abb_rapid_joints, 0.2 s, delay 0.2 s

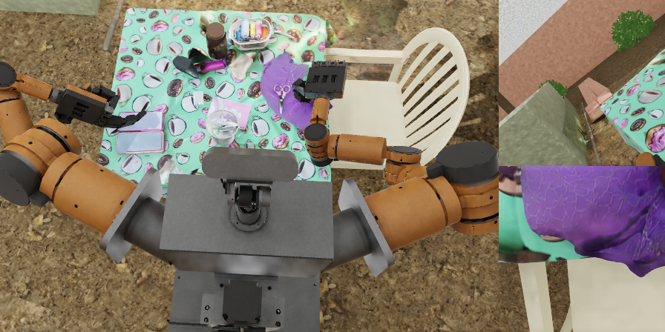R joints 134 -95 20 50 -40 -83 -88, 552 -224 20, -4 -6 -100, -71 70 -1, 90, tips -96 -67 155, -132 -159 151, -108 -179 149, -37 -90 42, -19 -109 35. L joints -70 -55 -154 95 -110 -125 -16, 431 509 146, 94 0 -35, 1 -100 3, 151, tips -94 46 167, -183 207 115, -160 232 111, -37 91 42, -19 109 34. Camera -300 -7 1375, 37 1 -93, 6 -100 1
T_ROB_R: MoveAbsJ [133.7,-94.9,19.7,49.6,-40.1,-83.0,-87.5], vmax, fine, tool0;
T_ROB_R: g_MoveTo 90.2;
T_ROB_R: Set_thumb [-95.9,-67.2,154.7];
T_ROB_R: Set_index [-132.5,-158.8,150.9];
T_ROB_R: Set_middle [-108.4,-179.3,148.6];
T_ROB_R: Set_ring [-37.3,-90.3,42.5];
T_ROB_R: Set_little [-19.0,-109.1,34.8];
T_ROB_L: MoveAbsJ [-70.0,-54.5,-154.4,94.7,-109.8,-125.2,-16.4], vmax, fine, tool0;
T_ROB_L: g_MoveTo 151.0;
T_ROB_L: Set_thumb [-94.3,46.1,167.0];
T_ROB_L: Set_index [-182.8,207.3,115.1];
T_ROB_L: Set_middle [-159.9,231.9,110.5];
T_ROB_L: Set_ring [-37.2,90.8,42.4];
T_ROB_L: Set_little [-18.7,109.3,34.2];

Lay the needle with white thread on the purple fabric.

T_ROB_R: MoveAbsJ [133.8,-95.8,20.6,50.0,-39.2,-84.0,-87.9], vmax, fine, tool0;
T_ROB_R: g_MoveTo 91.5;
T_ROB_R: Set_thumb [-95.8,-66.5,155.2];
T_ROB_R: Set_index [-134.1,-160.6,150.3];
T_ROB_R: Set_middle [-110.1,-181.2,148.0];
T_ROB_R: Set_ring [-37.8,-90.7,41.9];
T_ROB_R: Set_little [-19.0,-109.2,34.9];
T_ROB_L: Set_index [-182.7,207.2,115.2];
T_ROB_L: Set_middle [-159.3,231.4,111.3];
T_ROB_L: Set_ring [-37.4,91.0,42.1];
